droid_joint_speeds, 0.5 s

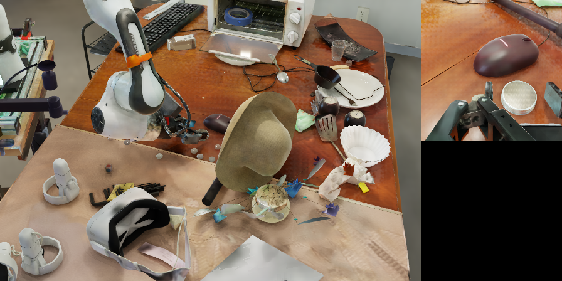R joints -17 54 -16 -111 116 115 22, 597 -194 28, 76 44 -48, 49 -87 -1, 64. Camera 560 -1400 1009, 5 76 -65, 100 -6 0

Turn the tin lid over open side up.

[0.01, 0.02, 0.01, 0.03, 0.01, 0.01, 0.00, 0.27]
